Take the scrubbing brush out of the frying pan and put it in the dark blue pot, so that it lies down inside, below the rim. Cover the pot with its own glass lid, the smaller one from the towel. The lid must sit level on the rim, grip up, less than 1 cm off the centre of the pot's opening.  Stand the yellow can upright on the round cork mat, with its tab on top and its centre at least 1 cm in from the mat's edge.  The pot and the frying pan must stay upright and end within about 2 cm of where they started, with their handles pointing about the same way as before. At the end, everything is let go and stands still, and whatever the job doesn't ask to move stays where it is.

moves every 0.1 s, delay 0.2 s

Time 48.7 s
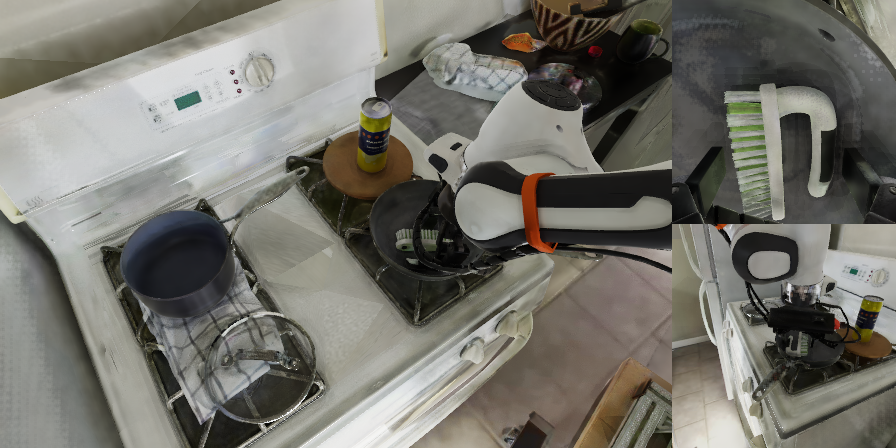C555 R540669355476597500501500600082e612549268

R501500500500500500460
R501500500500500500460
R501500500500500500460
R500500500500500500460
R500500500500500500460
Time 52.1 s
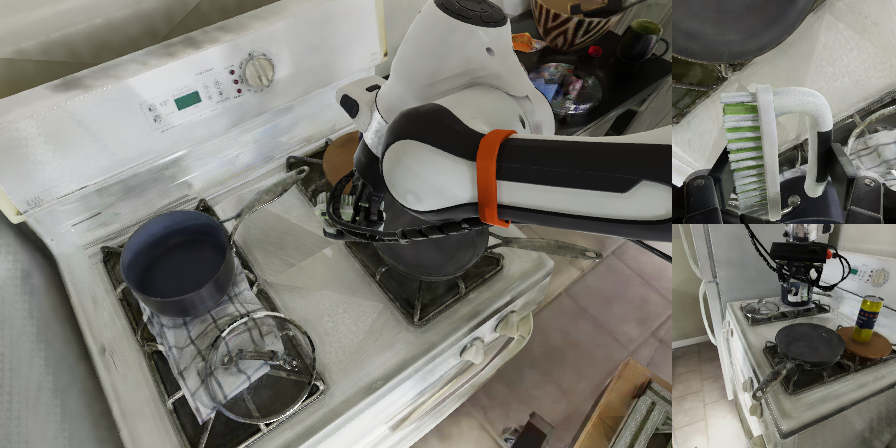C555 R502639350472596501507501600064e605550268

R452495502500505495490
R459497502500504495490
R457499502500504495490
R455499503500505495490
R451499503500505495490
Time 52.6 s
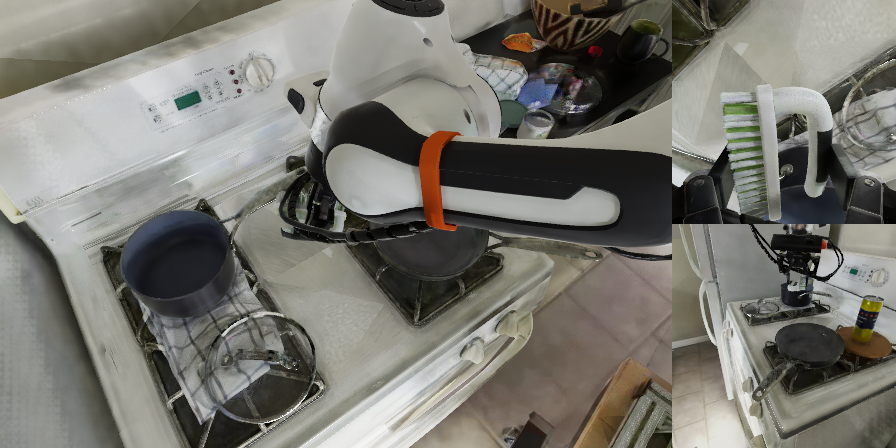C555 R489635348472596502509501600064e598552271

R457501503500505496490
R456503503500505496490
R454504503500505495490
R450503502500505495490
R456504502500505495490
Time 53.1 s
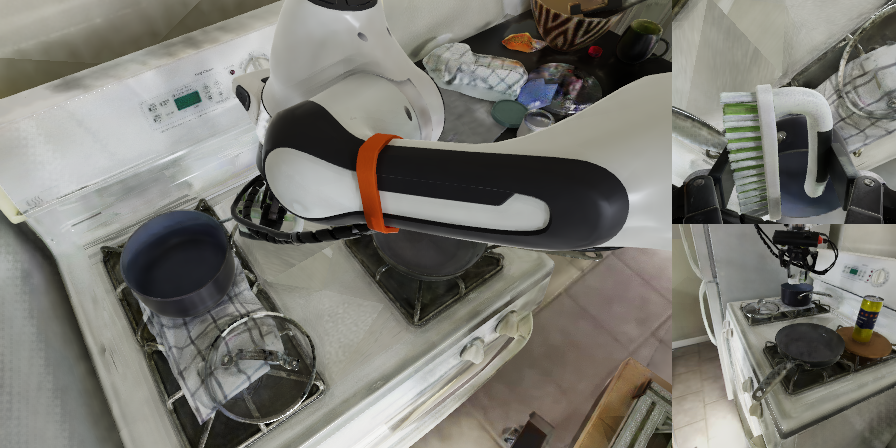C555 R475633346472596502511501599064e589557275

R454507502501505495490
R453510501501505495490
R449511500501505496490
R456511501501505496490
R456517501502505496490
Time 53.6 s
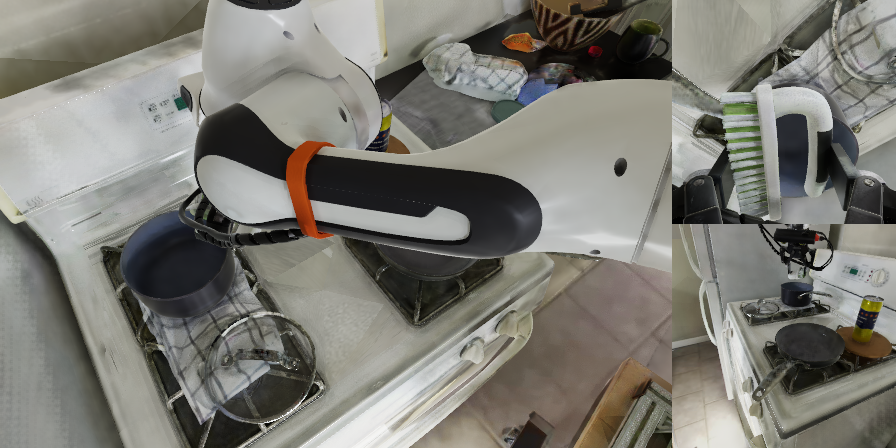C555 R458632344473596502514502599064e577564278

R456522502502505496490
R452527500502505496490
R460525501501505496490
R468534502502505496490
R475542504502504496490
